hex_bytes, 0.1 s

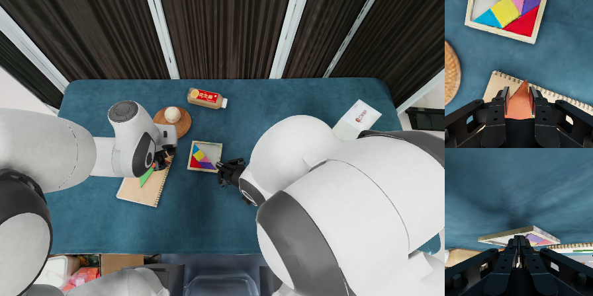R -13 839 303, -60 57 56, -68 0 -73, 1. L -213 800 312, 6 100 2, 13 1 -99, 26. Camera 867, -1 91 41, 100 1 0

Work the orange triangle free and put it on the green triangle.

800800800800800800FFF7A48268127F980084DFEC
